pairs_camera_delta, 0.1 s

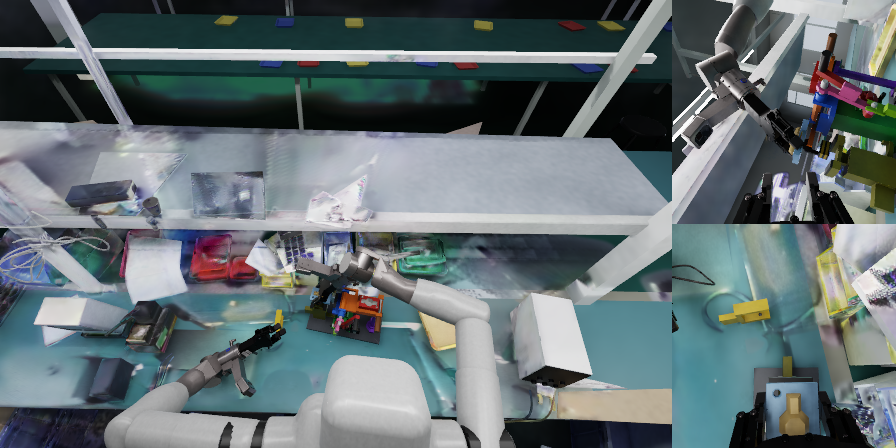R -65 242 1090, -49 47 74, 19 -76 62, 48. L -185 345 1029, 87 -48 4, 33 65 69, 31. Camera 1192, 1 -63 -77

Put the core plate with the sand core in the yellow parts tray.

R: position x=+18 y=-25 z=-29 rotation rx=+0.3 ry=+0.1 rz=+1.1 grip=-45 | L: position x=+0 y=+0 z=+0 grip=+1
